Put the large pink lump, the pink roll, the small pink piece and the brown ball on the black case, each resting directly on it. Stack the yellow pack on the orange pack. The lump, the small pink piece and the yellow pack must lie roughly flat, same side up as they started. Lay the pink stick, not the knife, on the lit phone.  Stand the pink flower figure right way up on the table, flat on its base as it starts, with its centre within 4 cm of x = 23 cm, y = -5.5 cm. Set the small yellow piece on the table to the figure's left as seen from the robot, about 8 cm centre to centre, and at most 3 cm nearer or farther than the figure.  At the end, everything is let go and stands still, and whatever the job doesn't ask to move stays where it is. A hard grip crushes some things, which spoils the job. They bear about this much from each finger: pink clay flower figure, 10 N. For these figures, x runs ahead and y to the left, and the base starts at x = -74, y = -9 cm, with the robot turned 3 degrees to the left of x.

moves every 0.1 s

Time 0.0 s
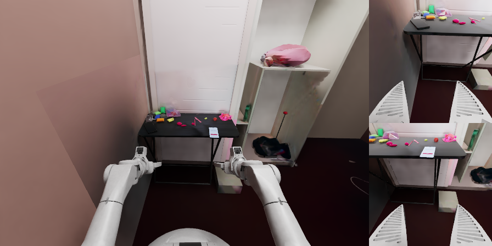C530 R561663409498565576600500502119e553603263 L450664411502565576600497500119e438603264 E500530

R506495494 L502500491 E500501
R513491488 L503501483
R526485475500498500460 L506505468499501500500
R534479465500497500460 L508506458499502500500
R541475459500496499460 L509508452498503501500
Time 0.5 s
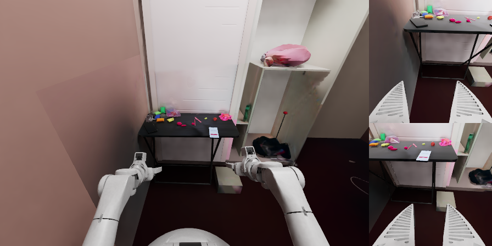C530 R572654399496564576600501505070e561605255 L452664398503565576600497498119e438605253 E500530

R541475457500494499471 L509508451498504501500
R543474456499494499481 L508507451498505501500
R542474455499494499500 L507508451497505501500
R540474456500494499500 L508508451497505501500
R539476456500493499500 L509507451498505500500
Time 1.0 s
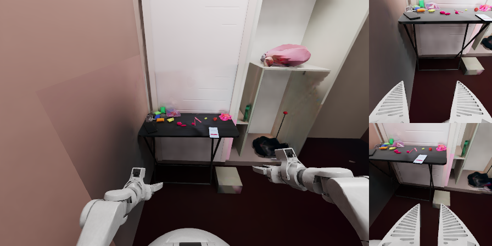C530 R594639377488564576599501515044e581603239 L456666375508567574600498490119e435603233 E500530

R536477458499494499500 L509507451498504500500
R534478461499495499500 L509506452498504501500
R523485472 L510505452498505501500
R515491481 L508505452498505501500
R506495491 L508506452498505500500
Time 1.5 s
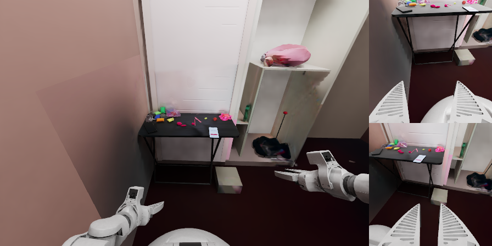C530 R607630363484564575598500520044e593598229 L460668352513569571598499483119e431597213 E500530

R501498497 L509506452499505500500
L508505453499503501500
L508505453498503501500
Re505496496 L506504463
Re506496496 L504503473
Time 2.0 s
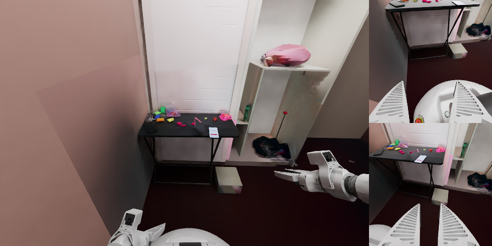C530 R607629363484564575598501521044e594597228 L464670332516570569598499478119e428586196 E500530

R503500500 L502502486
L501501495
hold
hold
B505499501
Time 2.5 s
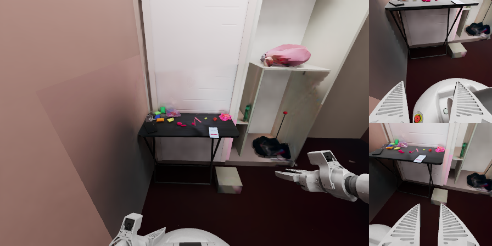C530 R607629363484564575598500521044e594597228 L464670330517570569597499478119e428584194 E500530

B510499502
B515498503
B518498504
B520498505
B521497506
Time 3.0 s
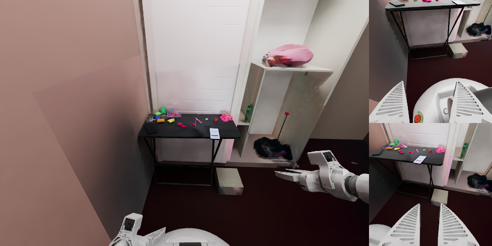C530 R607629362483564575597500522044e596595226 L464669326515570569598499479119e430583190 E500530

B521497506
B521497505
B521497505
B521497505
B521497505
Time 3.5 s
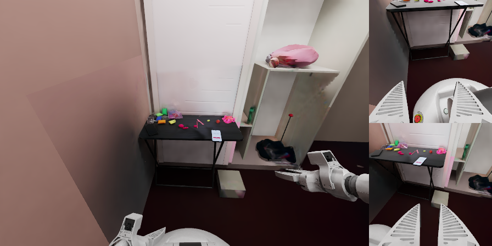C530 R605629363484564575598500521044e593596228 L463670329516570569598499478119e427584193 E500530

B521496506
B521496505
B521496506
B521497505
B521497506
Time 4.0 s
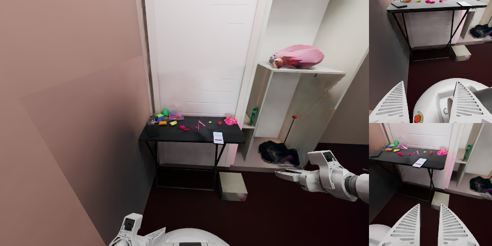C531 R608632367482564574597500523044e599599231 L466672330514570570598499480119e434587193 E500530

B521497505
B521497505
B521497505
B521497505
B521497505
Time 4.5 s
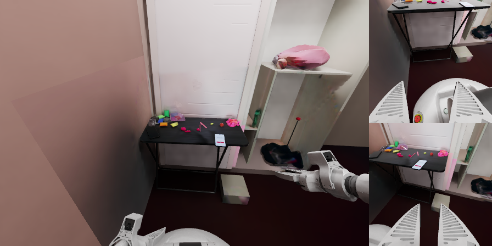C531 R607628361483564575597500522044e597595225 L465669325515570569598499480119e431583189 E500530

B521496506
B521496506
B521496506
B521497505
B521497505
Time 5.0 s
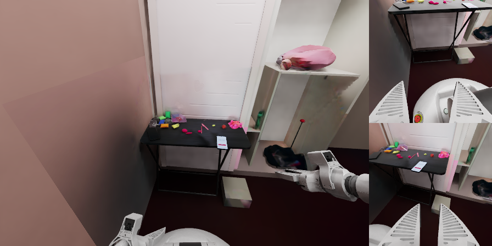C530 R607630363483564575597500522044e596597228 L464670328515570569598499479119e430584191 E500530

B521497505
B521497505
B521497505
B521497506
B521496505
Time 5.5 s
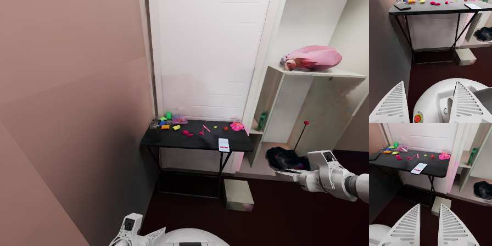C530 R609628364484564575598500521044e597595228 L466669330516570569598499478119e431583194 E500530

B521496505
B521496505
B521497505
B521497506
B521497506
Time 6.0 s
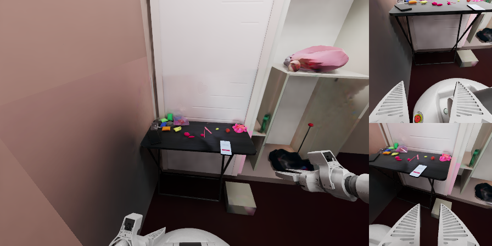C530 R607629366483564575597500522044e596596231 L464670331515570569598499479119e430584195 E500530

B521497505
B521497505
B521497505
B521496505
B521496505
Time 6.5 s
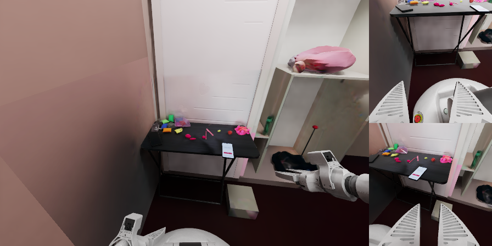C530 R607629364483564575598500522044e596596229 L465669329515570569598499479119e430584193 E500530

B521496505
B521497506
B521497506
B521497506
B521497505
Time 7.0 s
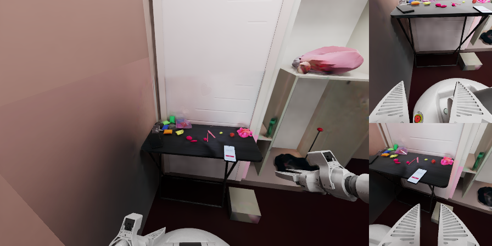C531 R606629366484564575598500521044e594596231 L464670332516570569598499478119e428584197 E500530

B521497505
B521497505
B521497505
B521497505
B521497505
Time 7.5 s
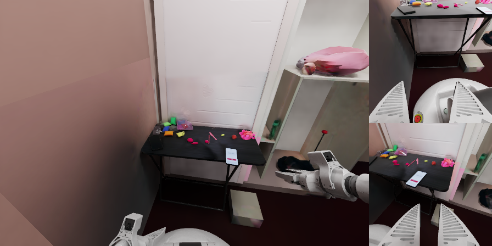C531 R606630365483564575597500522044e596597230 L464671330515570569598499479119e430585194 E500530

B521497505
B521497506
B521498506
B521498505
B521498505
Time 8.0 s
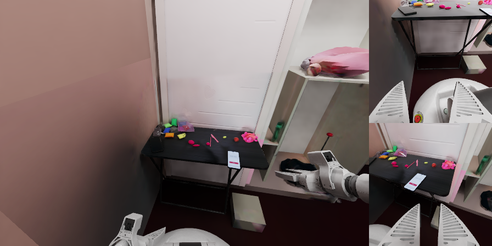C530 R608629365484564575598500521044e595596230 L465670331516570569598499478119e429584195 E500530

B521498505
B521498505
B521498505
B521498506
B521499506
